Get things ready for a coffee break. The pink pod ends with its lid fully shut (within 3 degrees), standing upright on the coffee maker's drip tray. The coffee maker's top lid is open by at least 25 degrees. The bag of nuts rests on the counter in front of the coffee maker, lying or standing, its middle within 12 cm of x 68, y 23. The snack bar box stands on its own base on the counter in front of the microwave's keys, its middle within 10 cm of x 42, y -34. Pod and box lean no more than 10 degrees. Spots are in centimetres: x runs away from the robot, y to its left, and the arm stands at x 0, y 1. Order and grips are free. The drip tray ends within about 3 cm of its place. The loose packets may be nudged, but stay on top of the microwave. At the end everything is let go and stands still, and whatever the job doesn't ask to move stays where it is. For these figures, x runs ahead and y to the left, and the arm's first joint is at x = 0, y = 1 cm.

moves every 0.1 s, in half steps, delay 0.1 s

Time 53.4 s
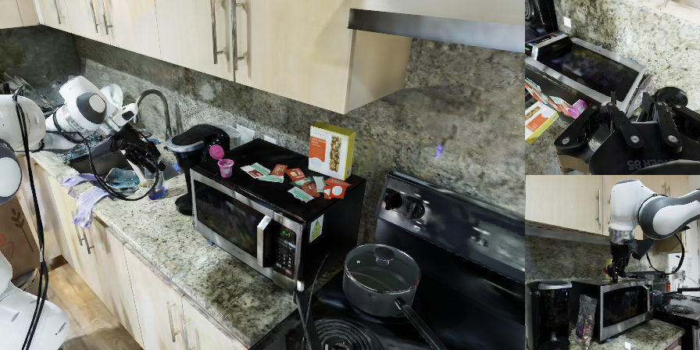C528 R421646530560580509428549549045e366582406

R610416571520502450500
R610414571520502450500
R610414571520502450500
R577440556515502467500
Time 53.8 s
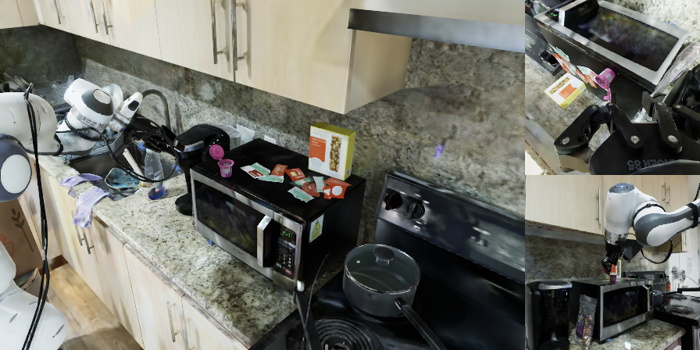C528 R438633538579559515443562554045e368582410

R544466541511500483500
R520482527507500494500
R508486518506500496500
R505488515
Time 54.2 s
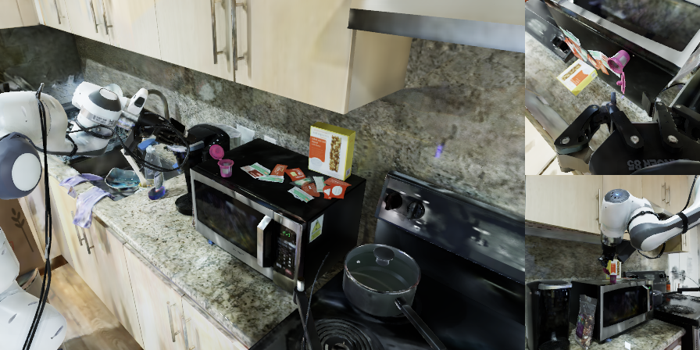C528 R444629543585551516450565557045e370583414

R506490511
R507494509
R506496507
R502500505
